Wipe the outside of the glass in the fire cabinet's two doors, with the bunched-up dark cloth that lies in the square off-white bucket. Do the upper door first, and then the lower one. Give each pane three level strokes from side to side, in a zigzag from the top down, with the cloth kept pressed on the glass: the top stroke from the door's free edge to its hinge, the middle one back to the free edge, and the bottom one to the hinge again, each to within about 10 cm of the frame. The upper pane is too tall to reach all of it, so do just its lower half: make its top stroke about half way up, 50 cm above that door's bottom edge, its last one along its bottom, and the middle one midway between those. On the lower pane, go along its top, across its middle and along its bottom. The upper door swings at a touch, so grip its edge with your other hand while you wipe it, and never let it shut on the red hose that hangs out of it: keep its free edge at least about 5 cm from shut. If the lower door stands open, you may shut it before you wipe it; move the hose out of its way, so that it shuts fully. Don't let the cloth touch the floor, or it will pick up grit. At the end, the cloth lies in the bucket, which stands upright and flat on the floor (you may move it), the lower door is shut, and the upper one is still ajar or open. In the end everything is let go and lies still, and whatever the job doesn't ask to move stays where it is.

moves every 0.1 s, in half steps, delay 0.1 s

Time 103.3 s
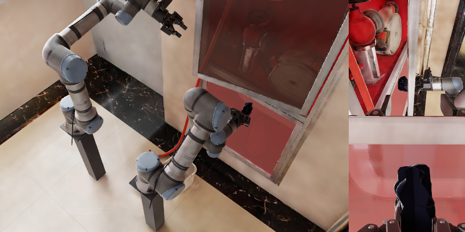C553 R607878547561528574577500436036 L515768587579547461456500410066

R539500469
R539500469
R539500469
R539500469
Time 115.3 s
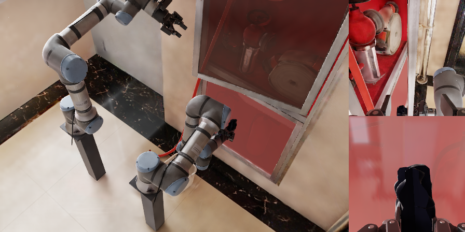C553 R593932559562528574577500436036 L515768587579547461456500410066

R459498535
R459498535
R459498535
R459498535
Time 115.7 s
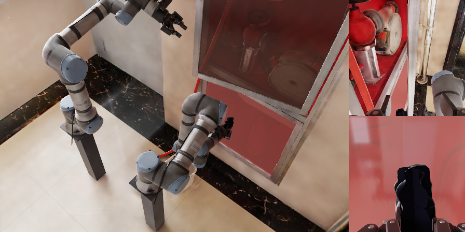C553 R588932563562528574577500436036 L515768587579547461456500410066

R459498535
R459498535
R457498536
R457496536
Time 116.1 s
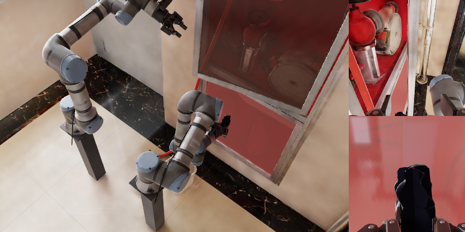C553 R584932566562528574577500436036 L515768587579547461456500410066

R457496536
R459496535
R459498535
R459498535
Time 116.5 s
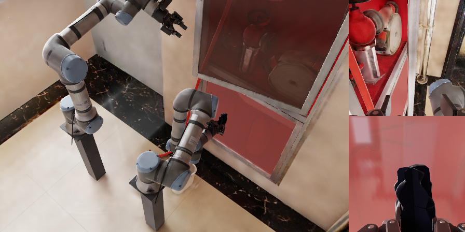C553 R579932570562528574577500436036 L515768587579547461456500410066

R459498535
R459498535
R459498535
R459498535
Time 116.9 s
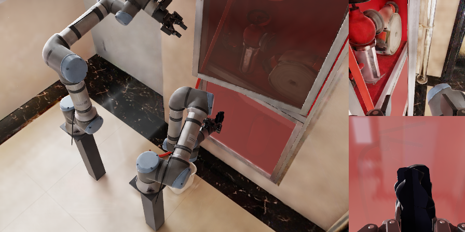C553 R574932574562528574577500436036 L515768587579547461456500410066

R459498535
R459498535
R458498534
R458498534
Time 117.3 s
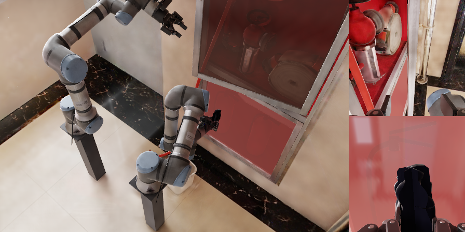C553 R570932578561528574577500436036 L515768587579547461456500410066

R458498534
R459498532
R468508528
R475520523
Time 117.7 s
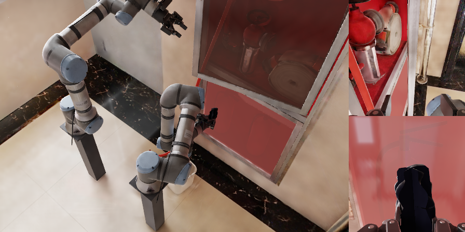C553 R565932582561528574577500436036 L515768587579547461456500410066

R482532517
R484542512
R487546510
R489546509
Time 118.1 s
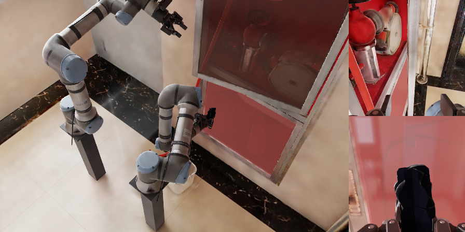C553 R562935584561528574577500436036 L515768587579547461456500410066

R489546509
R491540507
R494540505
R495542504
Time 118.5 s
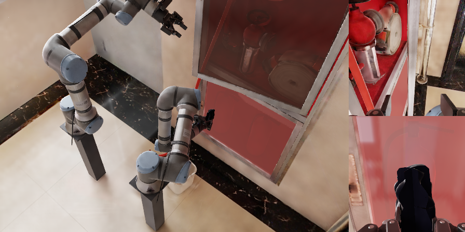C553 R561941585561528574577500436036 L515768587579547461456500410066

R497544502
R498548501
R498548501
R500550500
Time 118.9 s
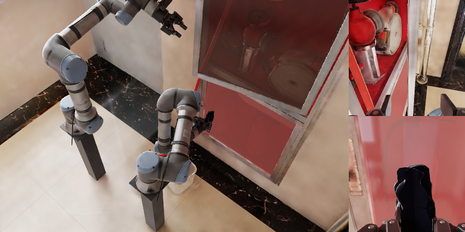C553 R561946585561528574577500436036 L515768587579547461456500410066

R500550500
R500540500
R500540500
R498540501
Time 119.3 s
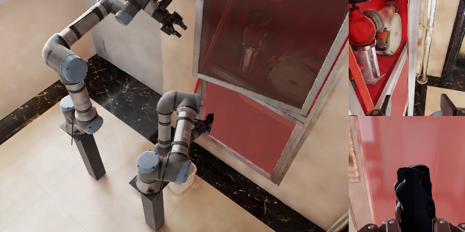C553 R561952585561528574577500436036 L515768587579547461456500410066

R500542500
R500546500
R500548500
R500548500
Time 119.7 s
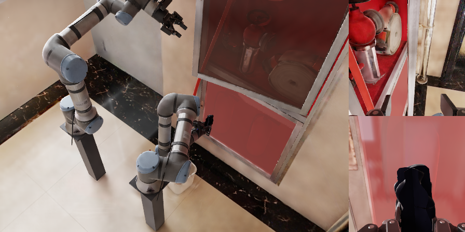C553 R561957585561528574577500436036 L515768587579547461456500410066

R500548500
R500540500
R500540500
R500542500
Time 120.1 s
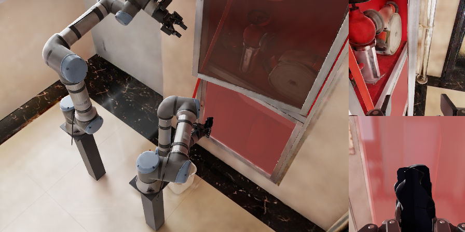C553 R561963585561527574577500436036 L515768587579547461456500410066

R500544500
R500548500
R500548500
R500550500
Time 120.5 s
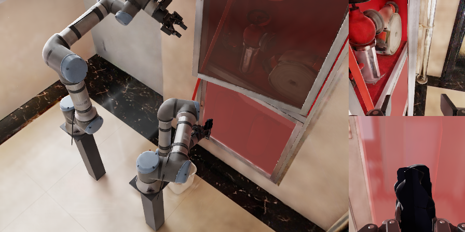C553 R561968585561527574577500436036 L515768587579547461456500410066

R500550500
R500540500
R502540499
R503540498
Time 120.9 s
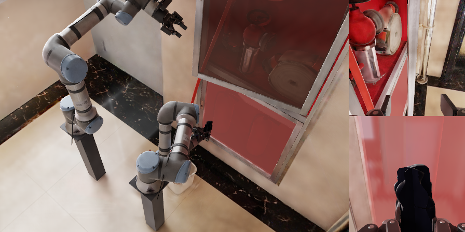C553 R561973585561527574577500436036 L515768587579547461456500410066

R506544495
R508546494
R508548494
R509548493
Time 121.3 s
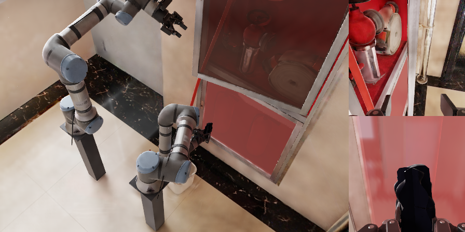C553 R561978585561527574577500436036 L515768587579547461456500410066

R509548493
R508540494
R514530489
R522518483
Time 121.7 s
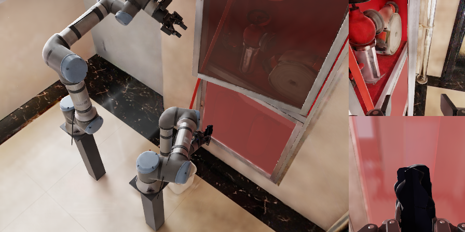C553 R562984584561527574577500436036 L515768587579547461456500410066

R530510476
R534504473
R538502470
R539500469
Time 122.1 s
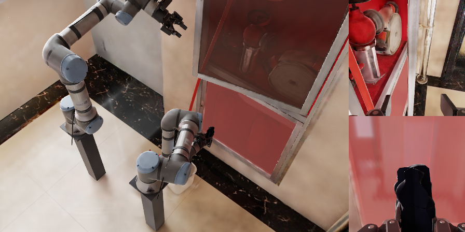C553 R566986581561528574577500436036 L515768587579547461456500410066

R539500469
R540498470
R540498470
R539498469
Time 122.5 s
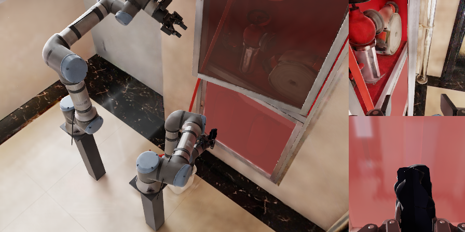C553 R570986578561528574577500436036 L515768587579547461456500410066

R539498469
R539498469
R539498469
R539498469
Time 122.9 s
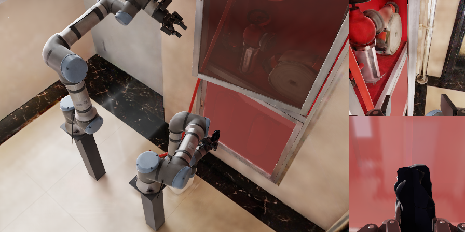C553 R575986574561528574577500436036 L515768587579547461456500410066

R539498469
R539498469
R539498469
R539498469
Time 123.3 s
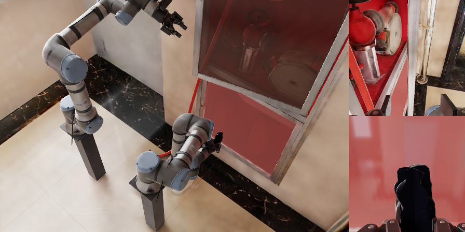C553 R579986570561528574577500436036 L515768587579547461456500410066

R540498470
R540498470
R540498470
R540498470
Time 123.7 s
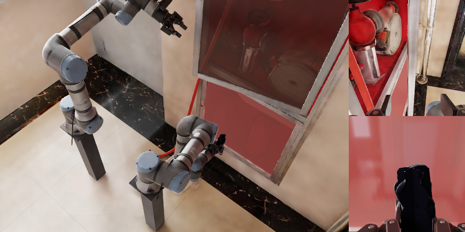C553 R584986566561528574577500436036 L515768587579547461456500410066

R540496470
R539496472
R539496472
R539494472
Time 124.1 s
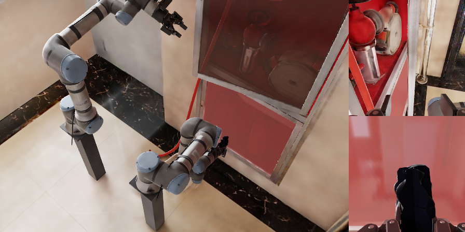C553 R589986562561528574577500436036 L515768587579547461456500410066

R540494470
R540494470
R540496470
R542496472
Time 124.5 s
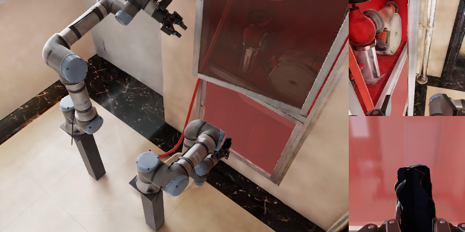C553 R593986558561528574577500436036 L515768587579547461456500410066

R542496472
R540496473
R539494472
R539494472
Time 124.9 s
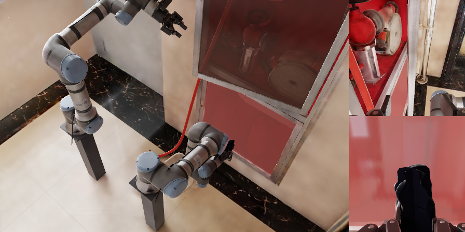C553 R598987555561528574577500436036 L515768587579547461456500410066

R540494470
R540494470
R542496472
R542496472
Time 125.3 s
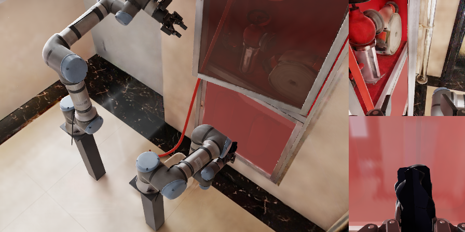C553 R602986551561528574577500436036 L515768587579547461456500410066

R542496472
R540496470
R540494470
R540494470
